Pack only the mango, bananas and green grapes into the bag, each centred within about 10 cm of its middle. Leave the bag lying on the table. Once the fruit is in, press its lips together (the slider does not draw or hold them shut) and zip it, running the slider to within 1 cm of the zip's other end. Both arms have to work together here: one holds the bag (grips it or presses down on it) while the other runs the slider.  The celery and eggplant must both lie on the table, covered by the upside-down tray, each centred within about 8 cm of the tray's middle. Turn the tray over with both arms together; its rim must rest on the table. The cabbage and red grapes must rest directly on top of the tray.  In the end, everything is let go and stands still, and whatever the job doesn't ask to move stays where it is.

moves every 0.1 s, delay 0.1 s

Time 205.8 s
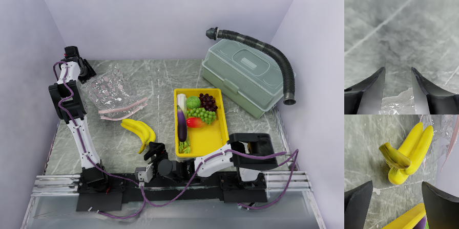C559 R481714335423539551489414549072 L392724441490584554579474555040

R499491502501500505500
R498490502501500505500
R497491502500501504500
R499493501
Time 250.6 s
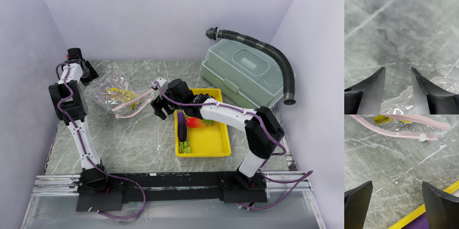C559 R491698383432560542551498586073 L396724438489584554579475556040

R546505481487493480500
R548506480486492479500
R538503482488493484500
R542504486487494482500
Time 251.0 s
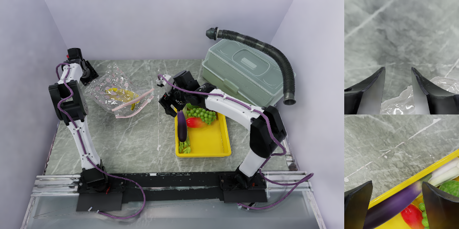C559 R504696384443575534547496588073 L396724438489584554579475556040

R546511484485494479500
R539512483486494482500
R544512484485494481500
R548512482484494479500
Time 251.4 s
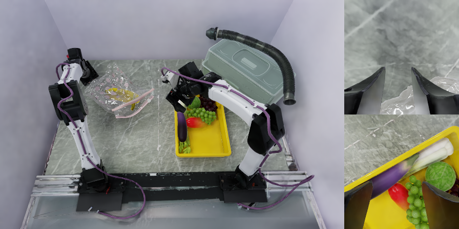C559 R513696385453584528544495589073 L396724438489584554579475556040

R539509483486494482500
R542508484485495481500
R544508482485495480500
R541507484486495481500
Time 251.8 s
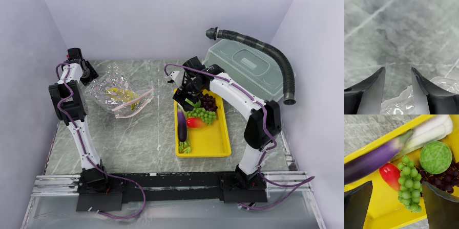C559 R523696386466592518540497592073 L396724438489584554579475556040

R541507484487496482500
R537507482487496483500
R533505482488496485500
R529503484489497486500
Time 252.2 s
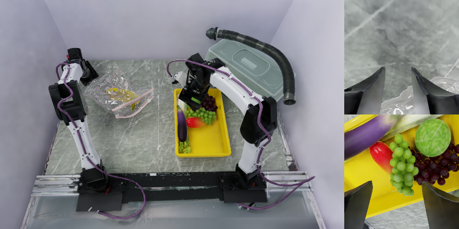C559 R532697387477597512537497593073 L396724438489584554579475556040

R526503484490497488500
R522503484491498490500
R520503484491498491500
R519503484492499491500
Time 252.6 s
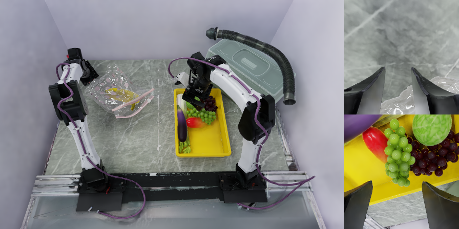C559 R536697387484598508535498594073 L396724438489584554579475556040

R519502486492499491500
R519502485492499491500
R516502486492499492500
R513502485492499493500
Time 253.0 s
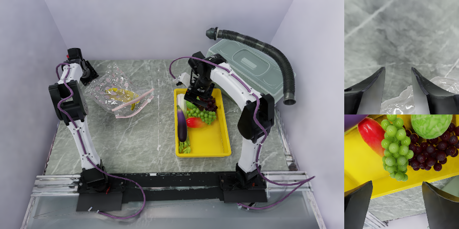C559 R539697387488599507534498594073 L396724438489584554579475556040

R511502485493499494500
R510502484493500495500
R509502484494500496500
R508502485494500496500
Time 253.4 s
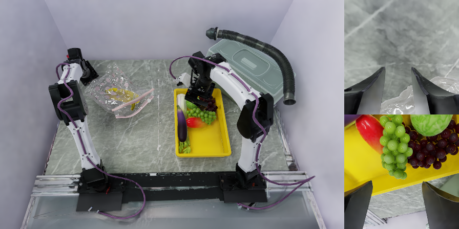C559 R540697387489599506533498594073 L396724438489584554579475556040

R508502486494500496500
R506502488495500497500
R504502491497500498500
R502502494
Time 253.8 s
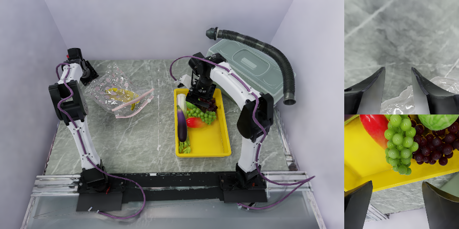C559 R541697385491600502533501594073 L396724438489584554579475556040

R501502497
R501501498
hold
hold
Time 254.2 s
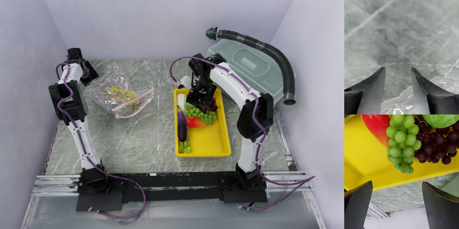C559 R542698384493600500533503594073 L396724438489584554579475556040

R499498501
R499497501
R499497501
R501511502501502501500
R503525503501504501500
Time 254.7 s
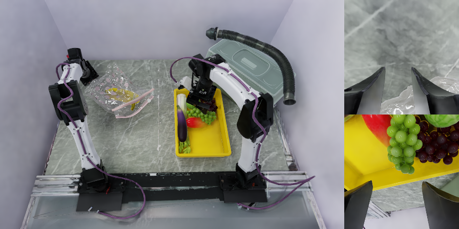C559 R542698383493600500533503594073 L396724438489584554579475556040

R505538504501505500500
R504541508502505501500
R501532512504505502500
R498527513505504503500
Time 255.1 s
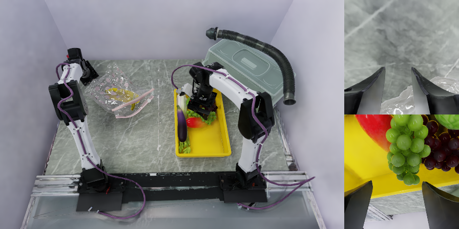C559 R544709381495600496535505593073 L396724438489584554579475556040

R496522512505503503500
R496521509504502502500
R497517508503502502500
R497514507503502501500
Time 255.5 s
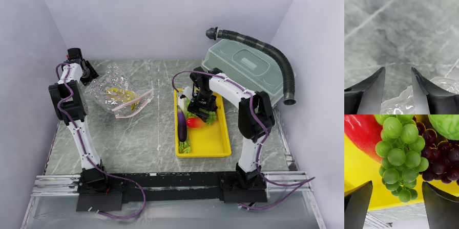C559 R545716383494600499537503593073 L396724438489584554579475556040

R497513506502502501500
R498513505
R498514505
R497516504
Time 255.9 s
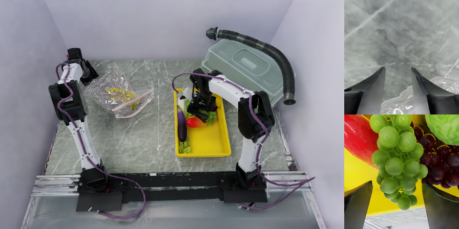C559 R545718383494600501537501593073 L396724438489584554579475556040

R497518503
R497518503
R497517503
R497517503
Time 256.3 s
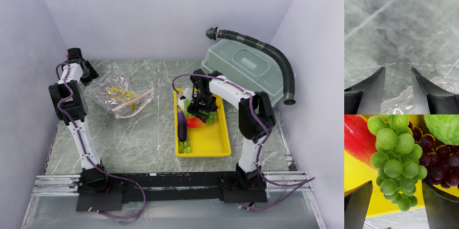C559 R545718383494600502537500593073 L396724438489584554579475556040

R497517503499501501460
R497517503499501501460
R497516502498501501460
R497514503498501501460
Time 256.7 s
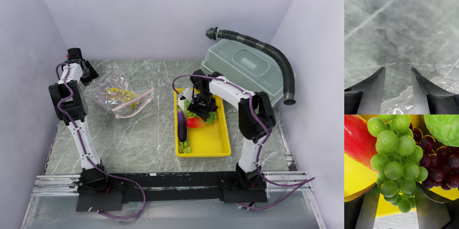C559 R545719384493600503537500593050 L396724438489584554579475556040

R497514503498501501460
R497514503498501501460
R497514503
R497514503
R497514503
R497514503
R497514503
R497514503
R497514503
R497514503
R497514503
R497514503
R497499503
R497484503
R496461504
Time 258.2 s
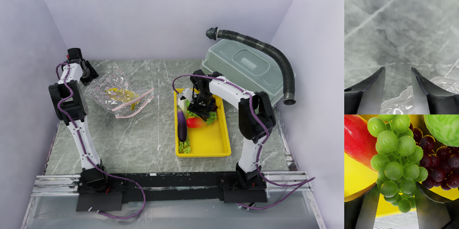C559 R545719384493600503537500593050 L396724438489584554579475556040

R494438504
R486436503502498502490
R481446497504494501490
R478470489506489500490
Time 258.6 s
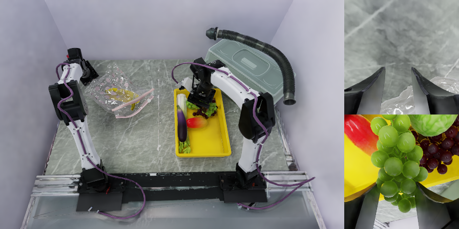C559 R541702388490599508537496593050 L396724438489584554579475556040

R472482488510484500490
R467487493515482502490
R465490499520480504490
R462492505522480505490
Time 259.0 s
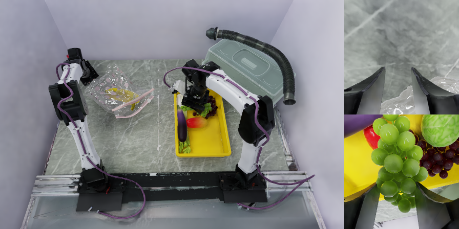C559 R533701382489599512522491597050 L396724438489584554579475556040

R459494509524479506490
R457494512525479507490
R455493513525479507490
R454490514526479508490
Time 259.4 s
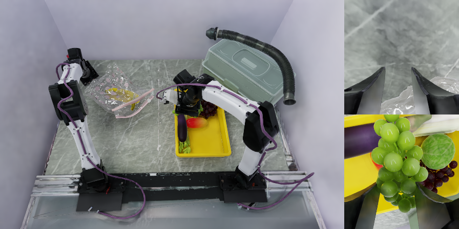C559 R523704381482595524503476597050 L396724438489584554579475556040

R452488515527479508490
R451488515527479509490
R451486514527479509490
R449484515527479510490
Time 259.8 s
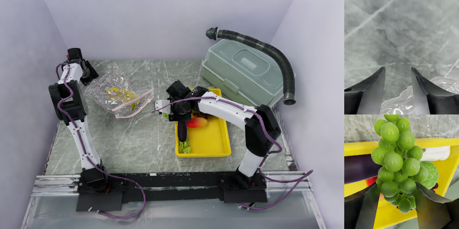C559 R513707381473589536485459590050 L396724438489584554579475556040

R446482514527478511490
R440480514527477513490
R435480512527475514490
R435480510527475515490
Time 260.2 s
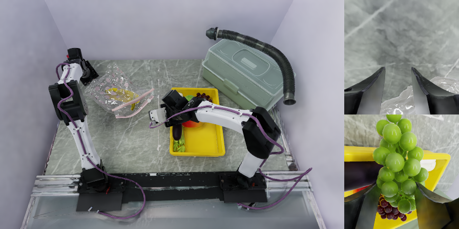C559 R505709382464581546470443577050 L396724438489584554579475556040

R435482508526475514490
R437484507525476513490
R439485506523477512490
R446487505519480511490
